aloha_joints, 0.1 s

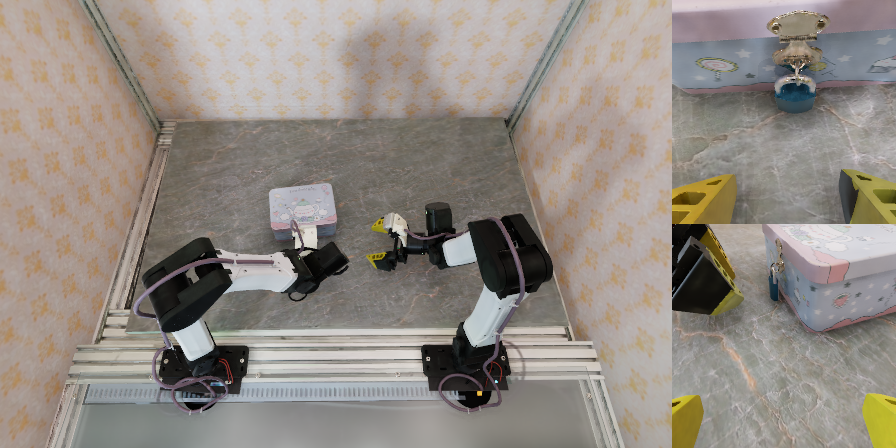R joints 11 103 30 31 -61 -37, 288 -101 50, 19 93 -33, 98 -21 -2, 80. L joints -55 98 47 -18 -38 -55, 260 78 27, 66 9 -74, 8 -100 -5, 53. Camera -169 3 955, 49 -1 -87, -1 -100 0
[-0.965, 1.715, 0.819, -0.313, -0.658, -0.960, 0.57, 0.193, 1.789, 0.515, 0.536, -1.062, -0.645, 0.86]

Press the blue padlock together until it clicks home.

[-1.058, 1.743, 0.722, -0.070, -0.934, -0.985, 0.61, 0.193, 1.789, 0.515, 0.536, -1.062, -0.645, 0.86]
